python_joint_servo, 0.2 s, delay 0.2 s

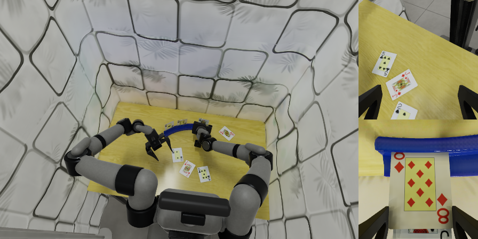R joints -54 23 -91 -81 -83 17 -54, 539 -61 82, 76 -13 -64, 16 99 -1, 62. L joints -51 67 -69 -100 24 -50 -81, 272 132 228, -54 -58 -60, -59 78 -22, 77. Camera -83 43 1210, 49 3 -87, 11 -99 3
right.servo_j([-0.948, 0.403, -1.584, -1.413, -1.451, 0.292, -0.939])
right.gripper.move(0.062)
left.servo_j([-0.894, 1.171, -1.196, -1.740, 0.417, -0.866, -1.421])
left.gripper.move(0.077)

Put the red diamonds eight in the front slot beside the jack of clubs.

right.servo_j([-0.945, 0.414, -1.582, -1.421, -1.446, 0.296, -0.935])
right.gripper.move(0.056)
left.gripper.move(0.078)
